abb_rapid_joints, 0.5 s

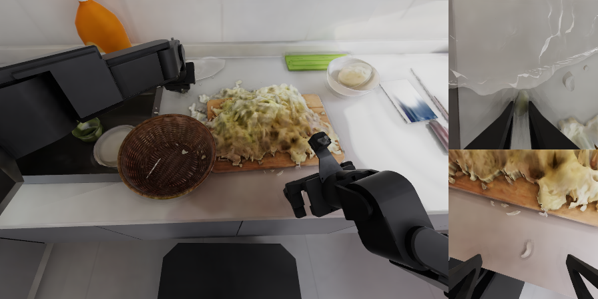R joints -7 40 53 -136 -16 -44 84, 369 -159 62, 41 15 -90, 35 -94 0, 99. L joints 63 -20 -80 60 83 42 -53, 715 162 14, 31 -2 -95, 8 -100 4, 17. Torso joints 67. Base. Camera 219 25 483, 50 0 -87, 1 -100 0
T_ROB_R: MoveAbsJ [-7.1,40.2,53.0,-136.0,-16.1,-44.3,83.5], vmax, fine, tool0;
T_ROB_R: g_MoveTo 99.3;
T_ROB_L: MoveAbsJ [62.6,-20.1,-80.0,60.0,82.9,42.4,-52.6], vmax, fine, tool0;
T_ROB_L: g_MoveTo 17.2;
Set_torso [67.4];
Set_base [0.0,0.0,0.0];

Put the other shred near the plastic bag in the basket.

T_ROB_L: MoveAbsJ [63.4,-20.4,-80.0,63.2,83.0,45.7,-55.9], vmax, fine, tool0;
T_ROB_L: g_MoveTo 12.2;
